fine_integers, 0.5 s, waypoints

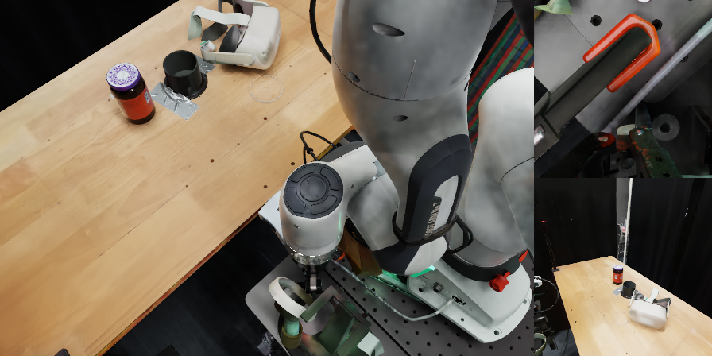R 145 186 -1, -6 -8 -100, -76 64 0, 31. Camera 44 380 770, 35 -29 -89, -65 -76 0
14542,18567,-81,12869,-27691,669,3128

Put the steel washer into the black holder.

14877,19175,-333,12866,-27727,679,3094
